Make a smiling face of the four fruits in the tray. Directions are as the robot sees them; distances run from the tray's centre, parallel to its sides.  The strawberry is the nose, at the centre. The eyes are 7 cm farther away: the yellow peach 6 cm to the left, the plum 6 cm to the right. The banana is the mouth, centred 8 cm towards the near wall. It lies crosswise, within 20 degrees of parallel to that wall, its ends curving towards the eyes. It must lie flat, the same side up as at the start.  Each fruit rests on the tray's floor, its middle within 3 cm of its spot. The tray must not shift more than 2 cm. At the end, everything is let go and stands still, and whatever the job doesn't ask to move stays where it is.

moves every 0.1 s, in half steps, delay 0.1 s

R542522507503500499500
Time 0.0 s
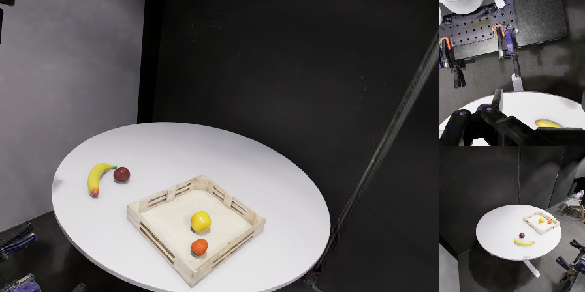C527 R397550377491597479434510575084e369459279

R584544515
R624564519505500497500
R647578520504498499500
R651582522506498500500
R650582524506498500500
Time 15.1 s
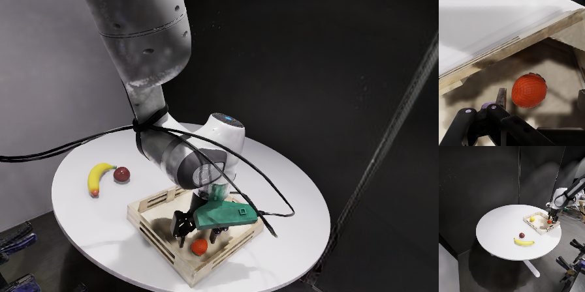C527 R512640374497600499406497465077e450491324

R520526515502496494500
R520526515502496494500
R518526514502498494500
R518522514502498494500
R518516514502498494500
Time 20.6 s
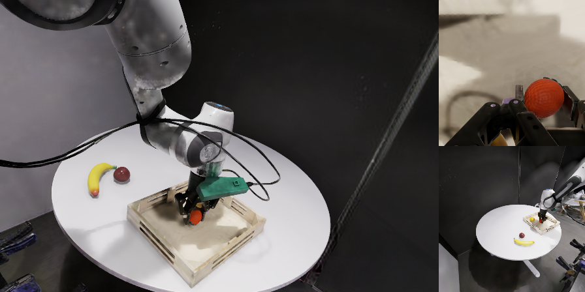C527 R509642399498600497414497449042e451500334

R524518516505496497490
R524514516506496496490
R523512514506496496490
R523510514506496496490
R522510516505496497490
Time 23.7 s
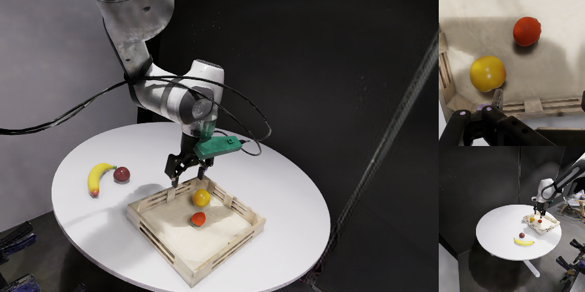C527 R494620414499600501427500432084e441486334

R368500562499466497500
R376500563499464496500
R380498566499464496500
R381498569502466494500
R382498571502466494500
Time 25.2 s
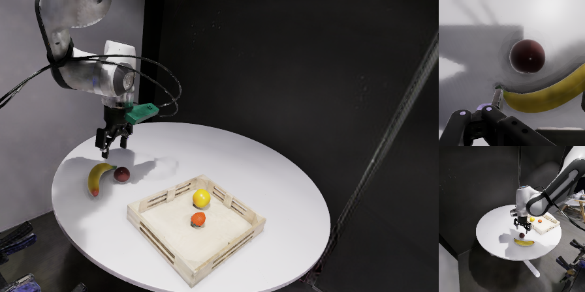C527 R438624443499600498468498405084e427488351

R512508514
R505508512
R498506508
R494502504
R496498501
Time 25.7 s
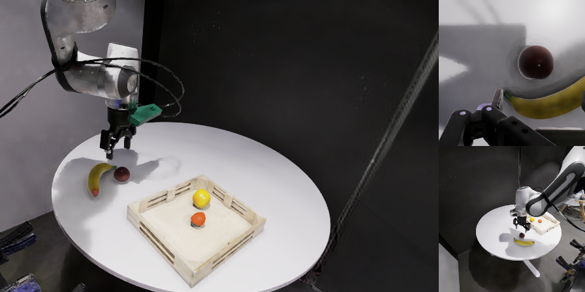C527 R440626445500600500469499405084e428490351

R498496499
R501496498
R501496496
R501498496
R499498496
R499498496
R499498496
R499498496
R499498496
R515520486
R529542476
R532550473
R526564479
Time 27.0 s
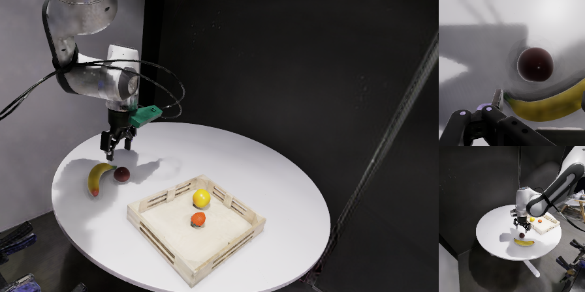C527 R442628443500600499468499405084e430491351

R514566490
R505564497
R501556503
R502548507
R505540510
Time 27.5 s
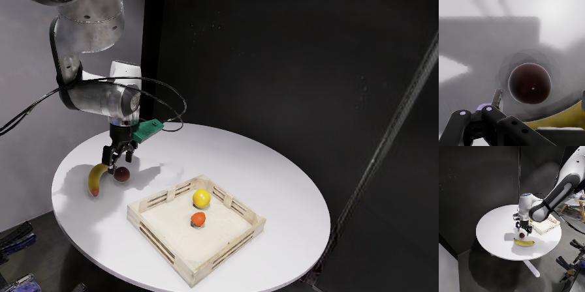C527 R443638440499600499468499405084e432495352

R506534513
R508532513
R508532513
R508534513
R506530513
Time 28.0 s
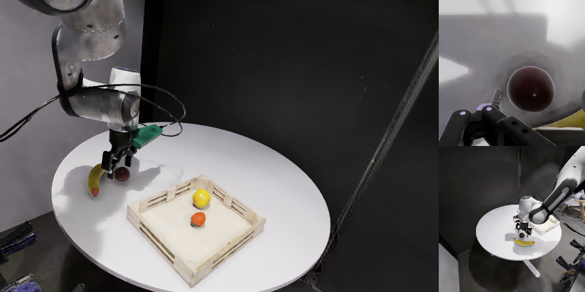C527 R443641440499600499468499405084e433498354

R507524511
R507518511
R509514511
R509514511
R508514509
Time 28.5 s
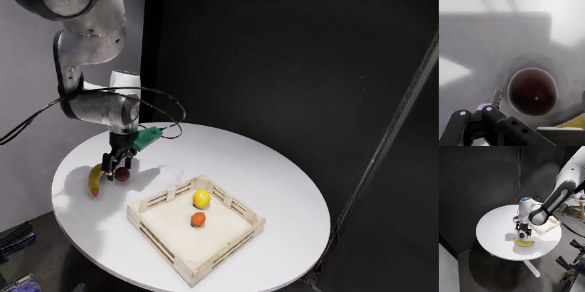C527 R443643440499600500468499405084e433499355

R506512508
R503510505
R501506504
hold
hold
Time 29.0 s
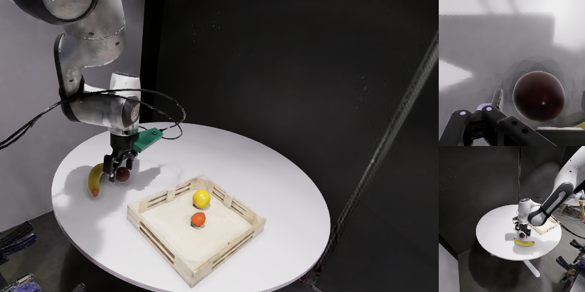C527 R443645442500600500468500405084e433501356

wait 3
R501498498
R501498498
R501498498
R501498498
R501498498
R501498498500500500460
R501498498500500500460
R501498498500500500460
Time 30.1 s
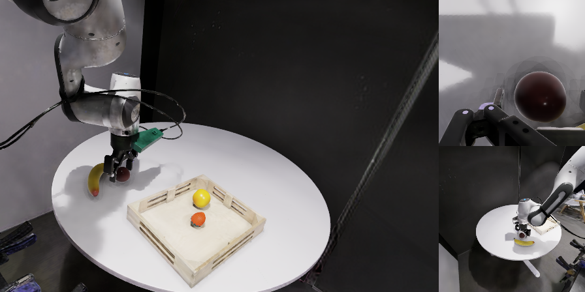C527 R444645442500600500468500405072e433501356

R501498498500500500460
R501498498500500500460
R499498497500500500460
R499498497500500500460
R499498497500500500460
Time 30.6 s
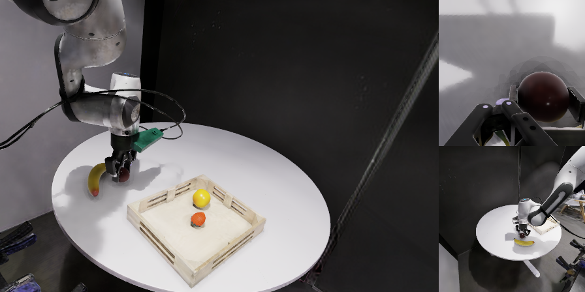C527 R444645442500600500468500405054e432500356

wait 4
R499452497
R499406497
R512368489500504500490
R522348478497508501490
R542372461495510503490
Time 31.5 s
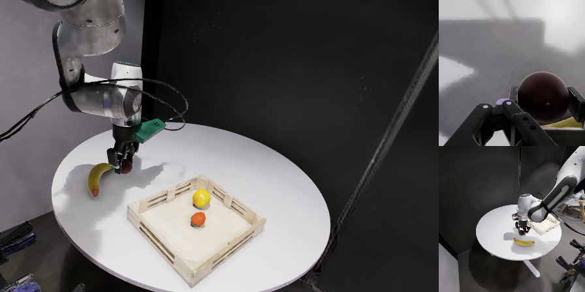C527 R447631443502600502466502406054e432494352

R556406451494508504490
R564440447496506507490
R540470461498502508490
R541486465498502508490
R544492468498504508490
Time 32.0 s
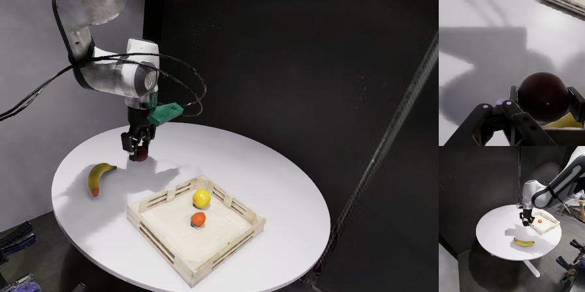C527 R460619436503600501460502408054e432485343

R557492466498504508490
R544490474498502508490
R553490473498502508490
R561492476498504506490
R572492473498504506490
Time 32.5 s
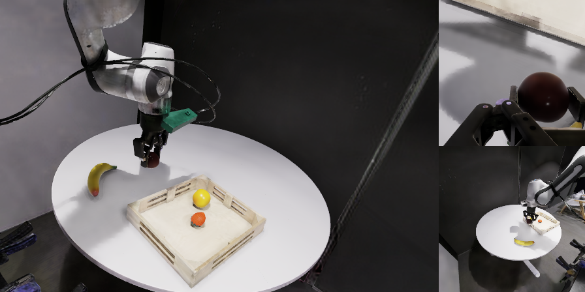C527 R471619430502600500457502410054e435485339

R557492481498502506490
R559494481498504508490
R563498481499504508490
R574500478499504508490
R557502487499502508490
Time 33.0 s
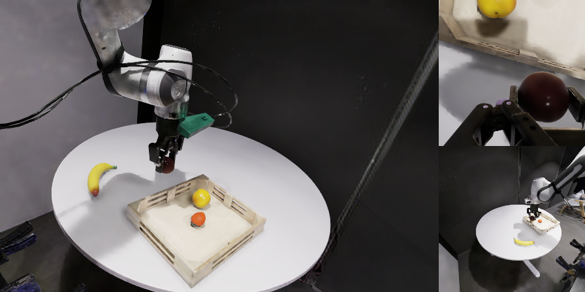C527 R484617423503600500452501412054e438485336

R561506486499502508490
R565508488499504508490
R576510485499504508490
R559510492501502509490
R562510491501504509490
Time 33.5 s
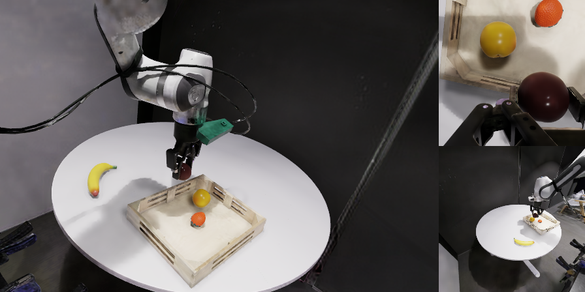C527 R498616417504600499449501414054e442487334

R566510490501504509490
R576510485501504509490
R559510492501502509490
R564512491501504509490
R566514490501504509490
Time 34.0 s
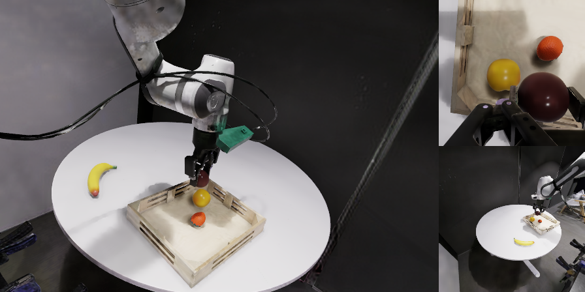C527 R510616412504600499445501417054e446490332

R578514486501504509490
R559514492501502509490
R564522491503502509490
R566532492503504509490
R575538489503504509490
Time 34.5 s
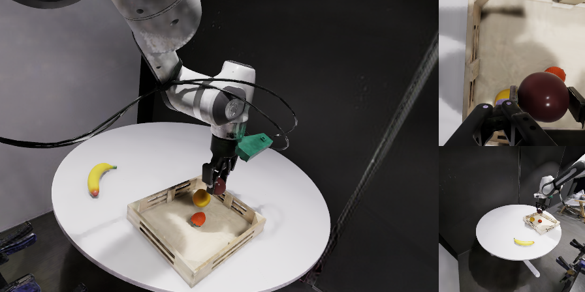C527 R523617407504600499441501419054e450495331

R556534495503502509490
R547554498503502509490
R537574504503504509490
R534586505501504509490
R527574509502502507490
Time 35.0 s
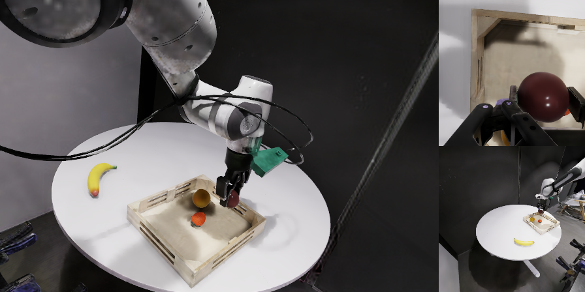C527 R532625402502600499438500422054e455503331

R518570514502500507490
R511562518
R506556521
R506552521
R506546519
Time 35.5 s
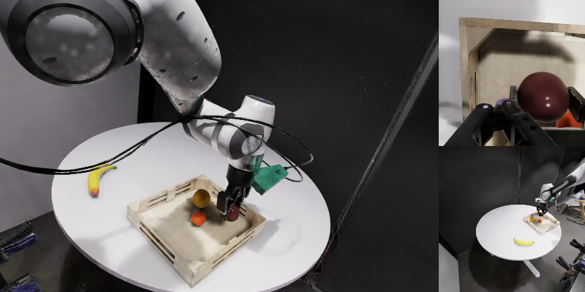C527 R534635402500600498436499423054e457511332

R507540517
R507538517
R506536515
R506536515
R506536515
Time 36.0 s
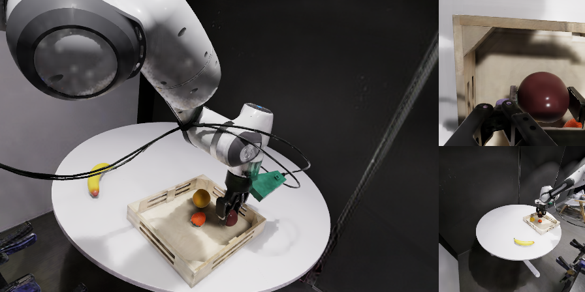C527 R534639402500600498436499423054e458514333

R506530515
R506524515
R506518515
R506516515
R504514514
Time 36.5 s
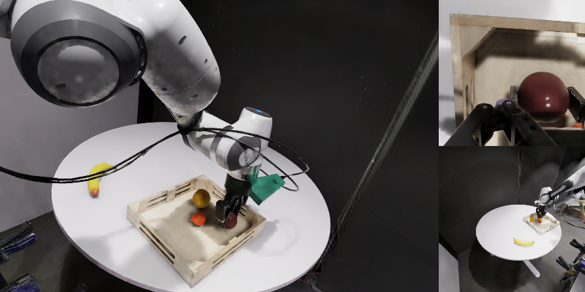C527 R535642403500600499437499422054e458517334

R501510511
R498506506
hold
hold
R497496495
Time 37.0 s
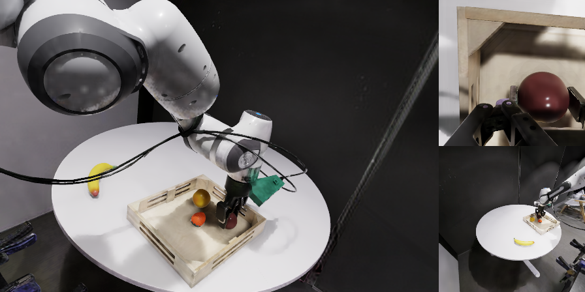C527 R535643405500600500438500421054e458519335

R497498495
R497498497
R497498497
R497498497
R497498497
R497498497
R497498497
R497496497
R499496497
R499496497500502500520
R498496499500502500520
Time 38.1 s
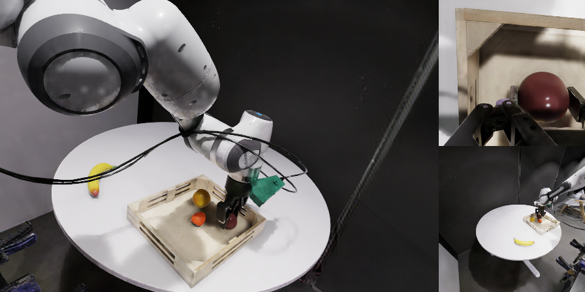C527 R535643404500600499438499422054e458519335

R498496499500502500520
R498496499500500500514
R496448499500504500505
R494402498
R462374507500514500500
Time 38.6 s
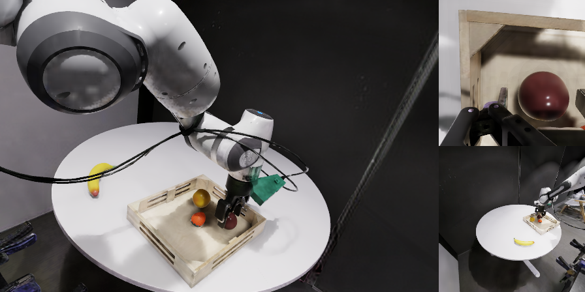C527 R536639405500600500438500422073e457515335

R428362514500522500500
R381394524499528502500
R348430528497530501500
R329468528497530501500
R326490532499532497500
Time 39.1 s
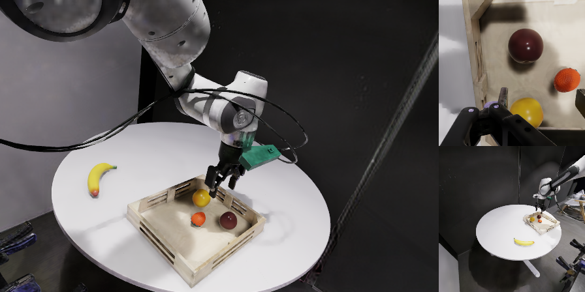C527 R519620411498600499427499432073e450498334

R329498533501532498500
R336498533501532496500
R341494535501532496500
R345492536502532494500
R347490538502532494500
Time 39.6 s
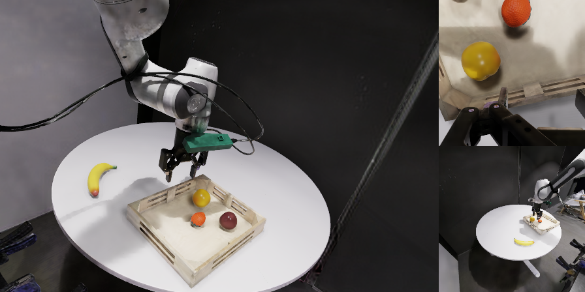C527 R488621419497600498415497447073e439487338

R348490539502532494500
R350490542504534495500
R352492542504534493500
R354492543504532493500
R354492543504532495500
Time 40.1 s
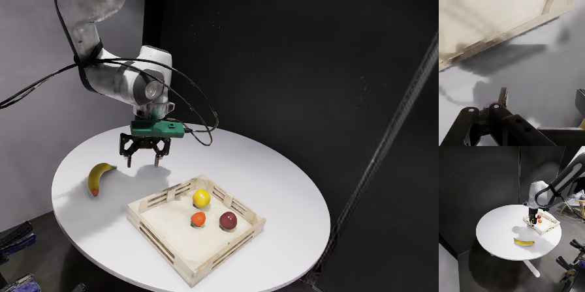C527 R458621427498600498406497465073e427481343

R353492545504532495500
R354494547504532495500
R359506547504532495500
R361516547504532495500
R409516535506524496500
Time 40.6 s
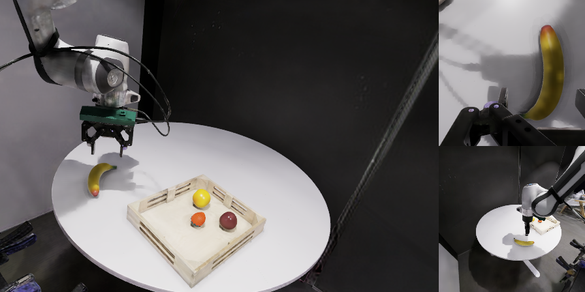C527 R429622434498600497401498484073e417479348

R451510526505514497500
R490506518505508497500
R508506513505504497500
R508504513505502497500
R501504515
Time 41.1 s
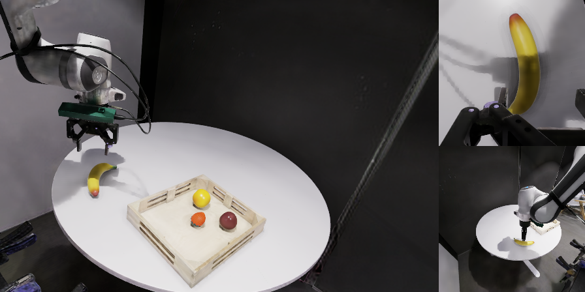C527 R424622436499600498401499490073e413479350

R496504513
R494506511
R496506507
R499504504
R503502503
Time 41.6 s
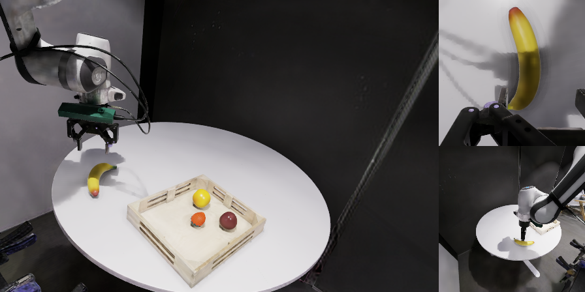C527 R422623437499600500400499490073e413479350

R506500502
R506500502
R503500503
R503500503
hold
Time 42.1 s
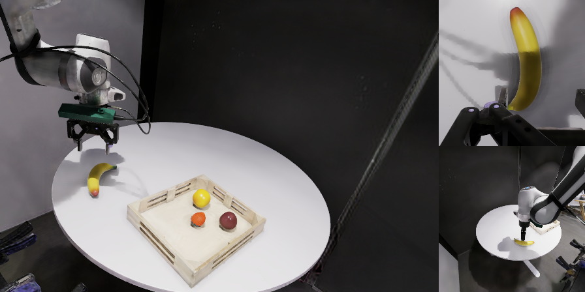C527 R423623437500600500401500490073e413479351

hold
hold
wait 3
R500528500
R500558500
R499580502500498500500
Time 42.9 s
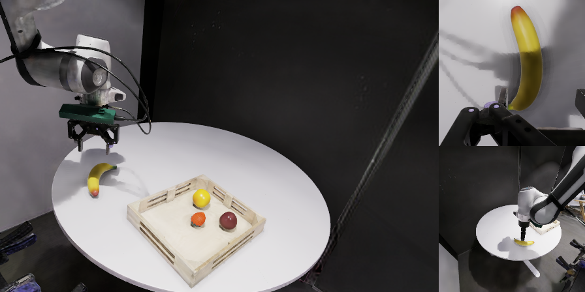C527 R423625437500600499401500490073e413481352

R499574504
R498568508
R499556510
R501546511
R501540509
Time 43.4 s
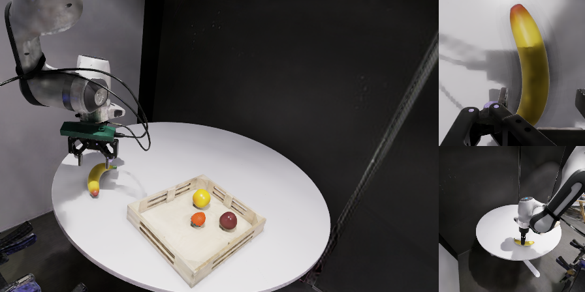C527 R423638437500600499401500489073e415488357

R500534506
R500528506
R500522506
R500520506
R500518506
